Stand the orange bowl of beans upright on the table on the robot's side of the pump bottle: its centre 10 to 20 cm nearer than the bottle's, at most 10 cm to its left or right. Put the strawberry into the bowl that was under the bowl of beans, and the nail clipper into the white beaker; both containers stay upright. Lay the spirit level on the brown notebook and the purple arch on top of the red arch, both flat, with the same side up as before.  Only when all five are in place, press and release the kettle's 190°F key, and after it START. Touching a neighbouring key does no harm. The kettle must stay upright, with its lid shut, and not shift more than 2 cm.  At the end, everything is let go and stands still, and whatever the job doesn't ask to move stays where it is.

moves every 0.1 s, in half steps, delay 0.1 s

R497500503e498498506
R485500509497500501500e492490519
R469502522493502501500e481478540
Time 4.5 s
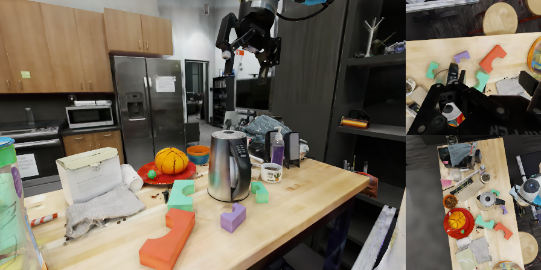C515 R520500348484597482412478458088e622444281

R448506537490502503500e466466568
R424510553487504501500e447454597
R402520570483508499500e424448622
R383536584483510495500e399450640
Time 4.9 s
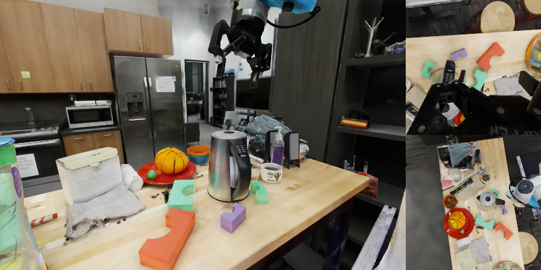C515 R517501351483596480412476459088e620442286

R368556595482514491500e373456651
R361580603486516488500e350470655
R354606609490516483500e330488651
R355628611494518478500e315508640
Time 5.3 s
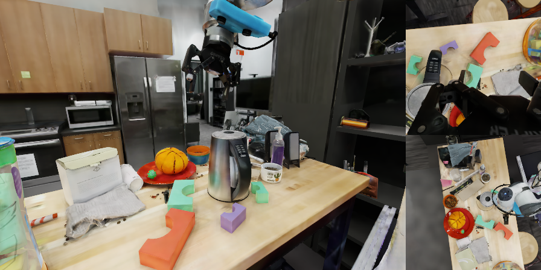C515 R501509362482595473410473465088e607435304

R360648609500518474500e305528623
R367662608507516473500e299548606
R377670601511514472500e303566586
R389670593518512473500e312580563
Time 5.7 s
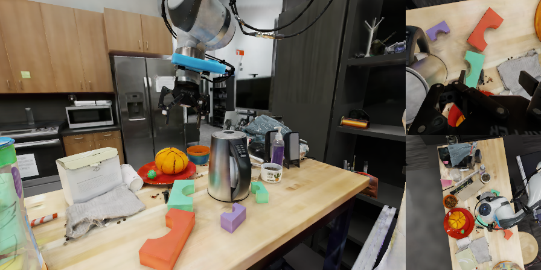C515 R481534377490596472405483474088e579438323

R400662585522510472500e323588542
R415648575526508474500e343592524
R427630567524506478500e363590513
R442606558523504481500e388582504
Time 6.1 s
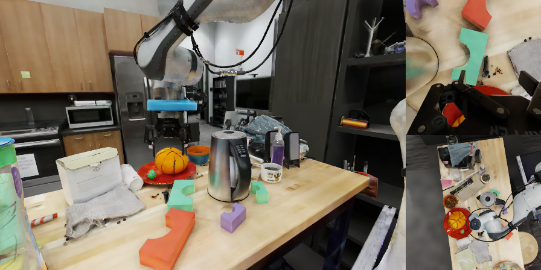C515 R470557386500598479403495477088e557447330

R454580550521502485500e414570499
R464548539517502490500e441550497
R475520529511502494500e466530499
R485500522508502497500
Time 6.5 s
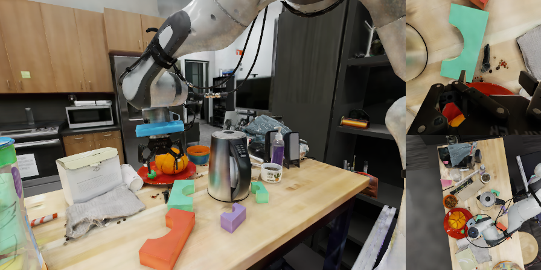C515 R463573392508599488403505477088e543458330

R491490518505502498500
R494488515505504498500
R495490511
R496492509
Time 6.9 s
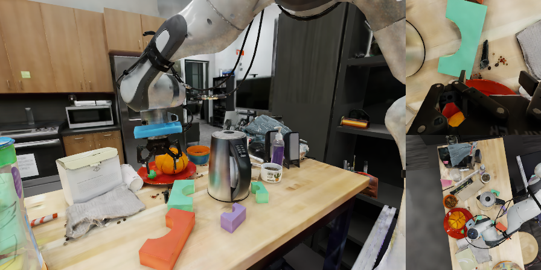C515 R462574393508599490403506478088e542459330

R498494506
hold
hold
hold
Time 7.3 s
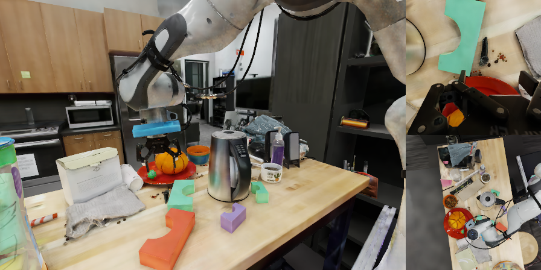C515 R461573394509599492402507479088e542459330

hold
hold
hold
hold
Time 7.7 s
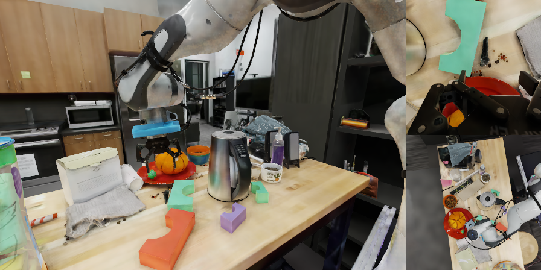C515 R461573394510599491402508479088e541460330

hold
R496510494500498500460
R489522489500496500460
R491534490499496502460
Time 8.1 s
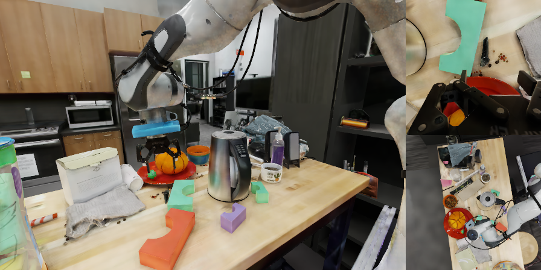C515 R461573394510599491403508479085e541460330

R493544491499496502462
R493546495501498503472
R493548497500498504481
R491550496500498506491
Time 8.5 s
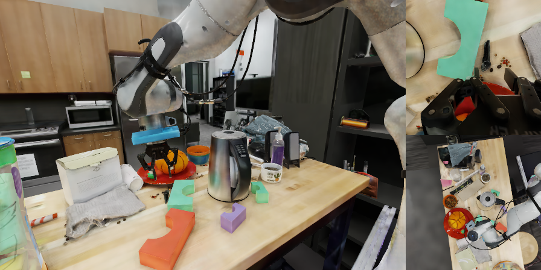C515 R462577393512599491403510478047e539462330

R492550494499498508500
R499548493499498508500
R503544493498500510500
R507540492498500510500
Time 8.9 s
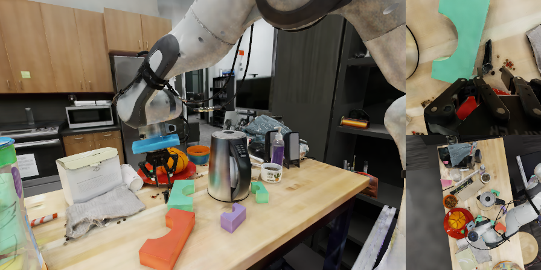C515 R462584393513599493403511478038e537464330

R506528492496498509500
R502524490496498509500
R497522490496498509500
R496524490496498509500
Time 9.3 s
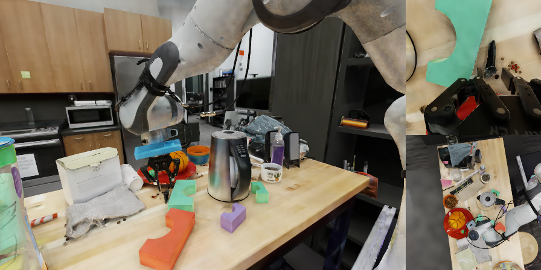C515 R464588393514599493403512479038e536465330

R497524492496496509500
R497526492496496509500
R497526492496496509500
R497520492495498511500
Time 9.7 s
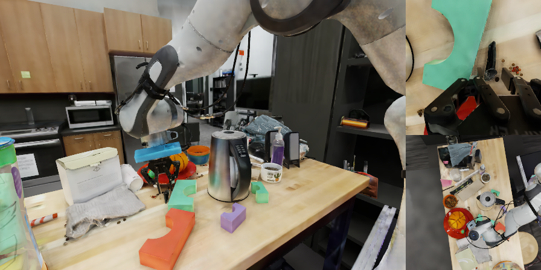C515 R464590392514599493403512479038e535466330

R496516494497498512500
R498510495497498512500
R499508493496496509500
R499506493496496509500
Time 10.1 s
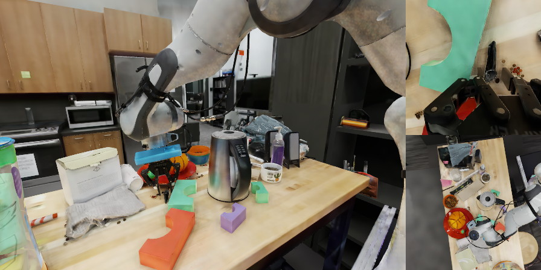C515 R464592392513599493403512479038e535467331

R497506492496496509500
R499504493496498509500
R502500494498498506500
R500500500500500500500
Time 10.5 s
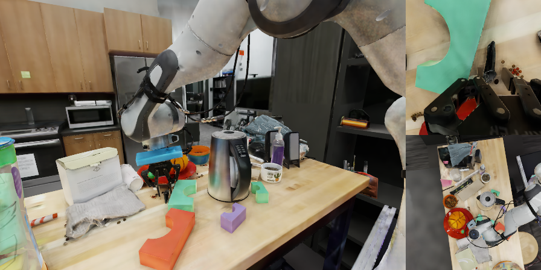C515 R463593392511599492403509478038e535467331

hold
hold
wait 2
R500498500
R500496500500500500462
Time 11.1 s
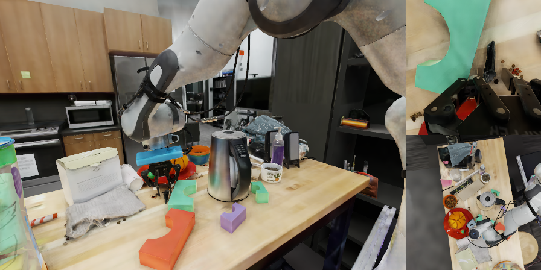C515 R463593392511599492403509478038e535467331

R500496500500500500462
R500496500500500500465
R502498501500500500474
R502498501500500500477
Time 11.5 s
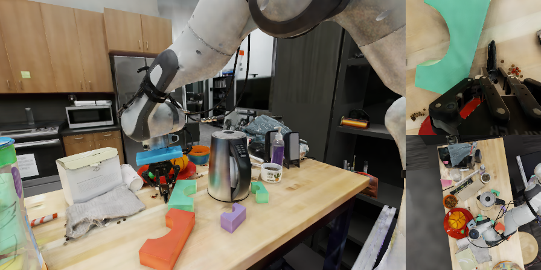C515 R463593392511599492403509478023e535467331

R502498501500500500477
R502498501500500500477
hold
R501472498
R501448498
R502410501
R508380501
R533376531503512497490
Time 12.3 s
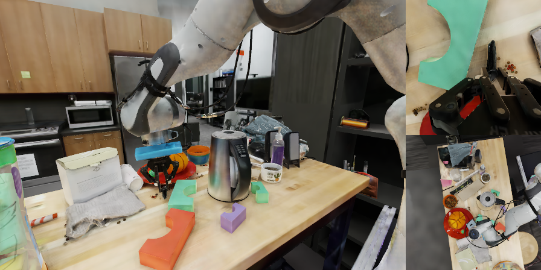C515 R462587393509599492403507477023e537464331

R554384557507524499490
R584410591512538498490
R605434608513546499490
R619446616513548499490
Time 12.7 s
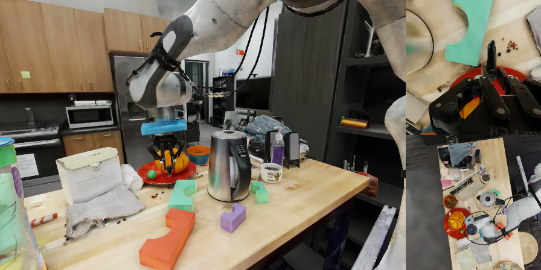C515 R468571403507600495401506488023e544457331

R620448618513550499490
R616448619515550500490
R613448620517550501490
R612452617517548501490
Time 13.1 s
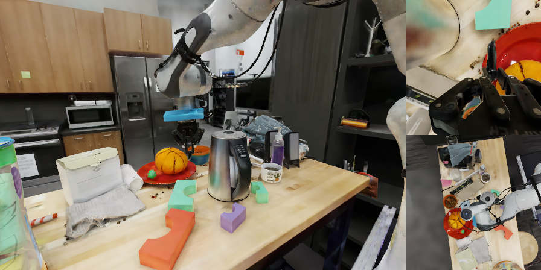C515 R484564421507600499401507510023e549454334

R614454618517548501490
R614454616518548499490
R617454615517550496490
R617454615517550496490
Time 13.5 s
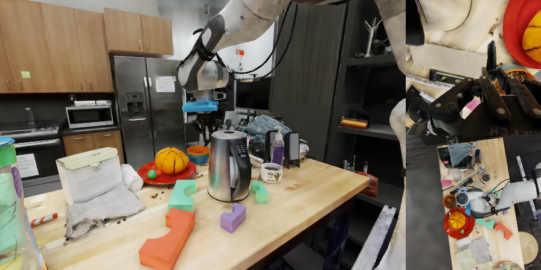C515 R505557441507600505407505536023e554452338

R618454618518550494490
R619454622518550492490
R620456625519550491490
R617466621518548488490
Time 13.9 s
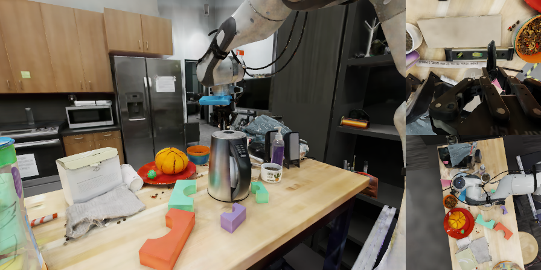C515 R526551457509599510419502558023e557452342

R612474617517548485490
R582508594512536486490
R557538573509526489490
R520538547506516492490
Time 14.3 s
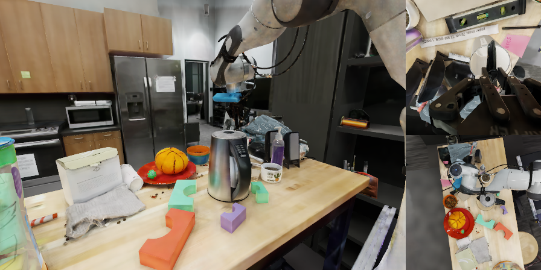C515 R543548471514598514432499573023e558455348

R497526533505510493490
R484508528506506496490
R479496524505504498490
R483490521
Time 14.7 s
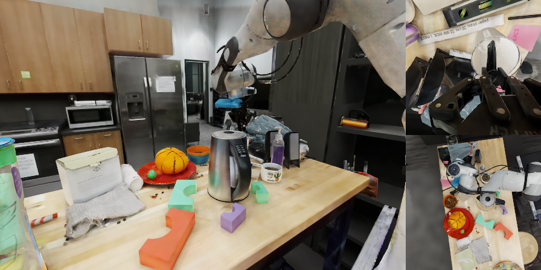C515 R548554474518597513436502577023e555459351

R483490519
R489494515
R494498508
R500502504
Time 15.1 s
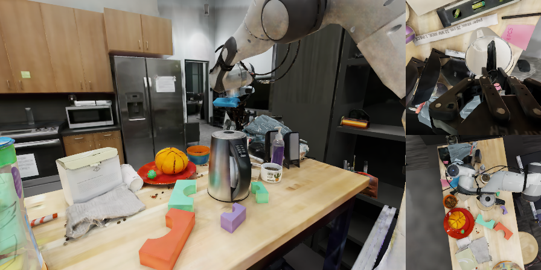C515 R545552477518597515437500577023e554460352

hold
R503500497
R502498494
R500498494
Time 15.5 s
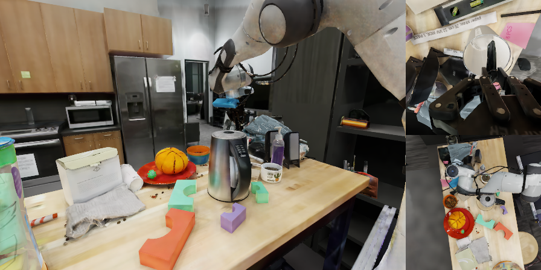C515 R546553478519597516437500578023e553461352

R500496496
R500498496
R500498496
R500498496
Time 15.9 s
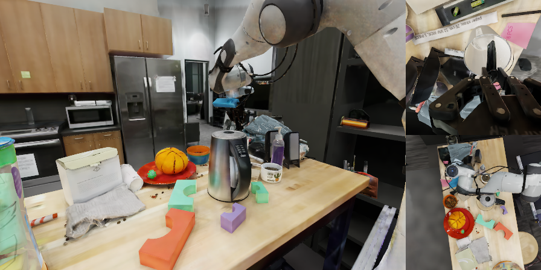C515 R546553477519597515437501578023e553461352

hold
R503528499
R508554501
R508558501
R511568509
R511568515
R510564517504496502490
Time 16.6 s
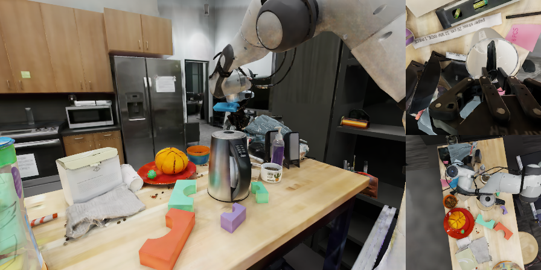C515 R547559476520597513439502579023e552463354

R510556517504494502490
R507544514504494502490
R505536513504492502490
R503532510504492502490
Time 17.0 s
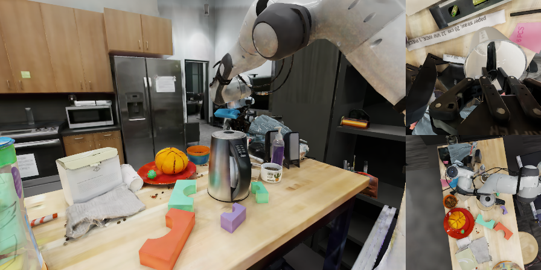C515 R548566478521597513439502579023e551466356

R503530510503492503490
R503532510503494503490
R504532510503494503490
R506532511504494502490
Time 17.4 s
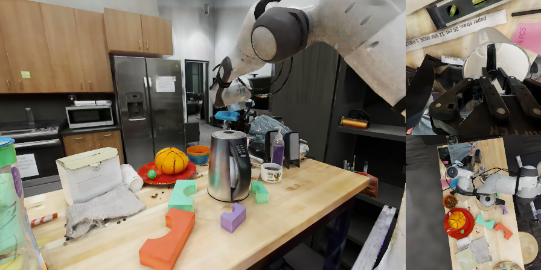C515 R549569478520597513439502579023e550467357

R504526510504492502490
R503520510504492502490
R501516509503492503490
R500512506503492503490
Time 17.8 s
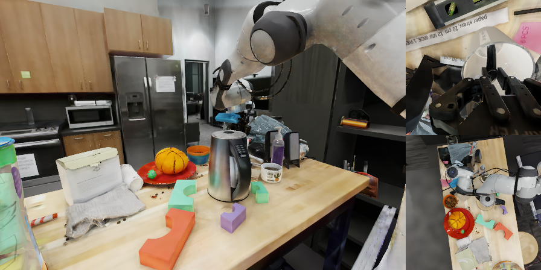C515 R549571478521597513439502579023e550468358

R500512506503494503490
R500510506504494502490
R500510504504494502490
R502508501
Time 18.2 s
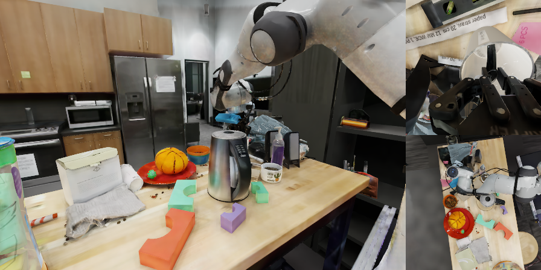C515 R549572479520597514438501578023e550469358

R501504498
hold
R499496497
R499496497
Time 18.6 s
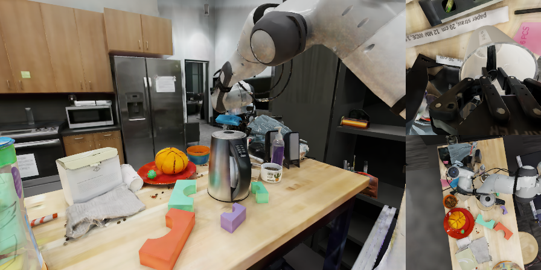C515 R549573480520597515437501577023e550469358

R499496497
R499496497
R499496497
R499496497
R499496497
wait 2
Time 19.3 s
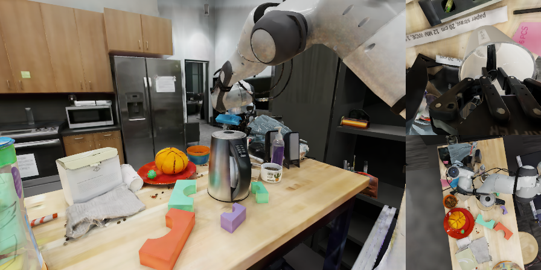C515 R549572480519597516437500577023e550468358

hold
hold
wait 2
R500500500498500499514
R500500500498500499505
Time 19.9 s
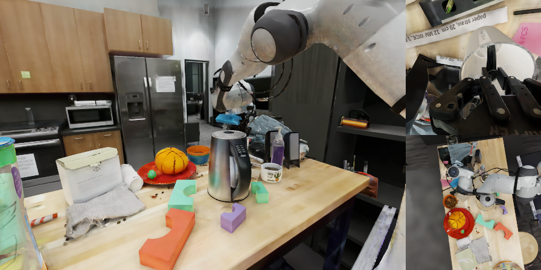C515 R549572479519597515437500577023e551468358

R500500500498500499505
hold
R497482497
R494466493
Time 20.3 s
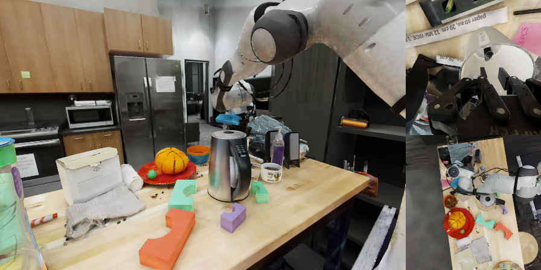C515 R549572479519597515437500577027e551468358

R489442491
R489424489
R484412487501492498500
R478406485501484498500
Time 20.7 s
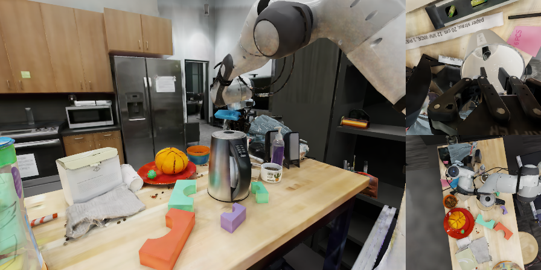C515 R547566478517597515436500577027e552465356

R475430483499468497528
R475456483497456497528
R472480480497440497525
R465496479496426498516
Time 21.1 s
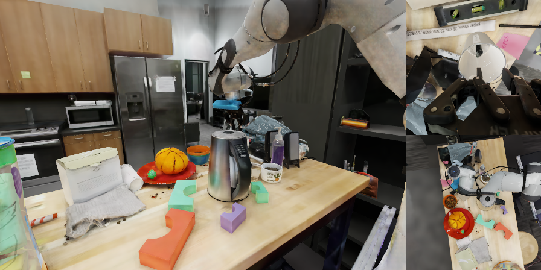C515 R541555477514598517424499565044e555459352

R456500480498416499508
R453500483498412499500
R452500485500410500500
R454502485500410500500
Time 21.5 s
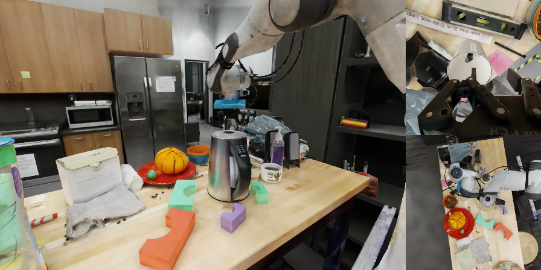C515 R535555473507598518406501534056e557457350

R453506487500410500500
R453510487500410500500
R456518491500414500500
R460524492500420500500
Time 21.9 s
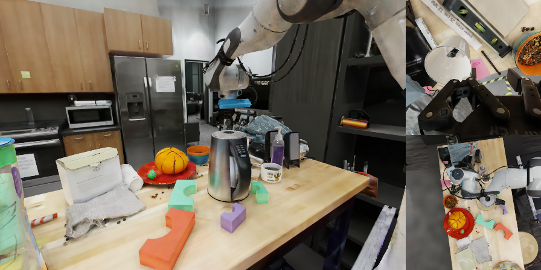C515 R525555470497599516402500481056e561454351

R465538496500420500500
R465548501500420500500
R472568506501416498500
R478584511499416497500
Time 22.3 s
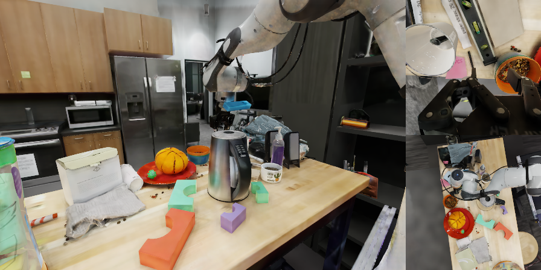C515 R519558466492599512416500446056e563455352

R484606517501434498500
R487622527501452498500
R492598531503474497500
R494568534503488497500
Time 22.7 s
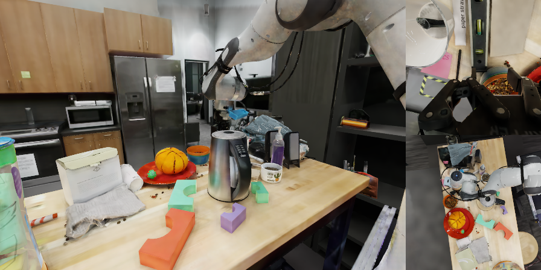C515 R516570464488599506444498417056e562458357

R495540533504496500500
R496520531
R499514530
R502516527
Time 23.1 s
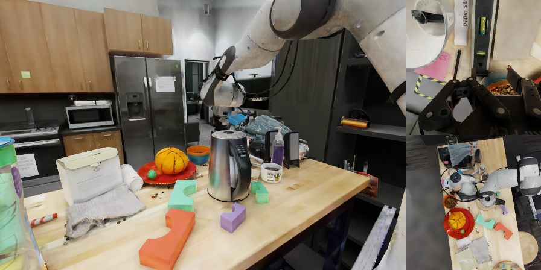C515 R515575465488599506448499415056e561461359

R504518523
R502518516
R498514510
R497506503
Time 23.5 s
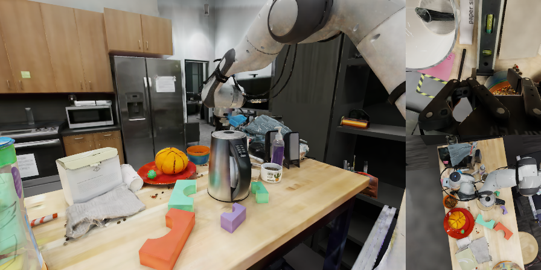C515 R516577468488599507447500415056e560463361

hold
R499494497
R502494496
R502496496
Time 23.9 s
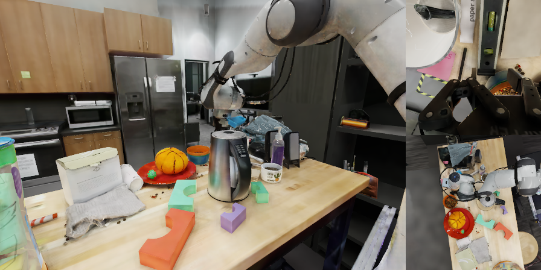C515 R515577468488599508447500415056e560464361

R502496494
R502496494
R502496494
R502496494
R502496494
R500520496
R499540497
R499552497
R497562501
R496560505
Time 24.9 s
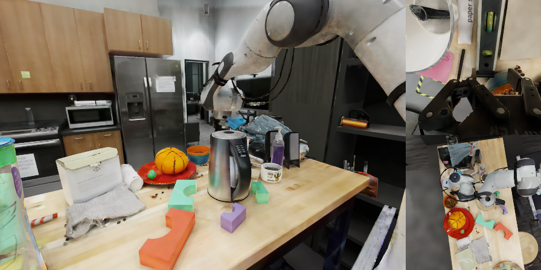C515 R515580468488599507447499415056e559465362

R497554507
R496546509
R495538511
R495530511
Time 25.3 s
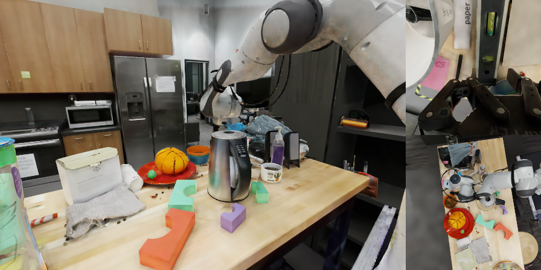C515 R514587467489599507446499416056e558468363

R495528513
R495530513
R494530515
R494526515
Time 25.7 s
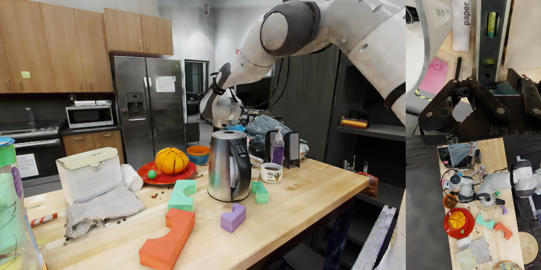C515 R514589467489599507446499416056e557469364

R494522515
R494516515
R494514515
R494512515
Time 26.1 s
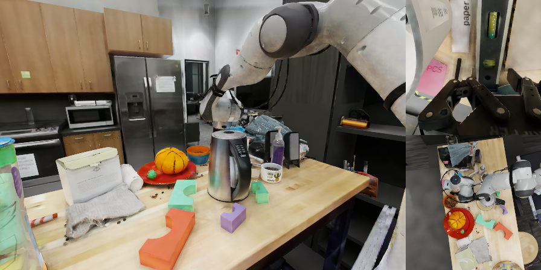C515 R514591467489599507446500416056e557470365

R495514513
R495514511
R496512509
R500512506
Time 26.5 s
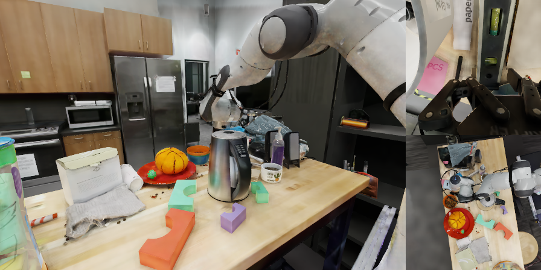C515 R514591468488599507447500415056e557470365

R501512503
R503508499
R503504497
R501492498
